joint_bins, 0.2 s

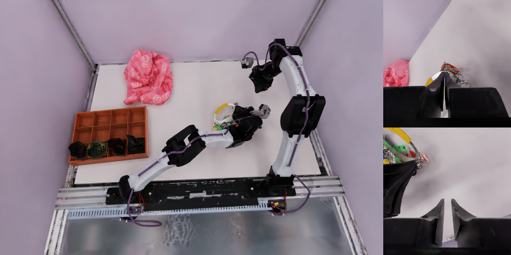R joints -2 119 116 -75 -23 -61, 429 -283 154, 20 38 -90, 88 -47 0, 16. L joints -67 148 110 21 -55 33, 380 -204 79, 97 -19 -17, -25 -65 -71, 2. Camera -177 47 947, 47 -2 -89, -5 -100 0

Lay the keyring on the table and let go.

128 128 128 128 128 128 45 132 122 126 110 134 91 0
